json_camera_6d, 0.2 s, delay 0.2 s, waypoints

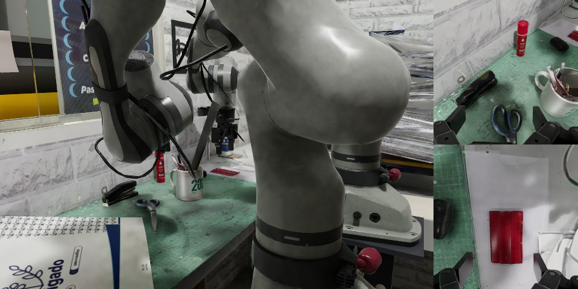R 32 27 1304, 0 98 20, 59 -16 79, 77. L -203 36 913, -14 55 83, 98 -3 18, 87. Camera 372, 0 -98 -20
{"right": {"position": [0.032, 0.027, 1.304], "rotation": [-0.807, -0.115, 0.579, 0.590, -0.163, 0.791], "gripper": 0.077}, "left": {"position": [-0.203, 0.036, 0.913], "rotation": [-0.130, -0.836, 0.533, 0.982, -0.035, 0.184], "gripper": 0.087}}

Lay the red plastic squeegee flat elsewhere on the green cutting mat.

{"right": {"position": [0.034, 0.085, 1.315], "rotation": [-0.807, -0.111, 0.580, 0.590, -0.165, 0.790], "gripper": 0.077}, "left": {"position": [-0.203, 0.037, 0.913], "rotation": [-0.130, -0.835, 0.535, 0.982, -0.034, 0.185], "gripper": 0.088}}
